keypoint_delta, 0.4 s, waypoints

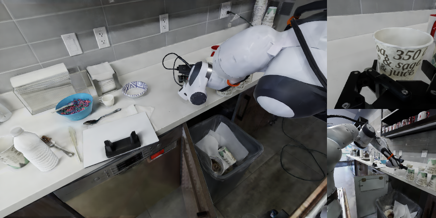R 133 484 860, 3 20 98, 100 0 -3, 88. Camera 538, -4 66 75, 100 6 0

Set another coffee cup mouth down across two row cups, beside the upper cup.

R498502502500505498491506501
